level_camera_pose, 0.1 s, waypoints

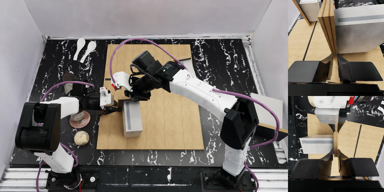R -39 783 466, -63 77 6, -11 -17 98, 13. L -107 889 476, 95 31 11, 6 19 -98, 14. Camera 953, 0 86 51, 100 0 0
R490696366437577506489483598013 L473722369595531511506519402014

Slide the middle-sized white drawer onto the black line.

R491698366445583507491486599000 L473722369596527511506517402011
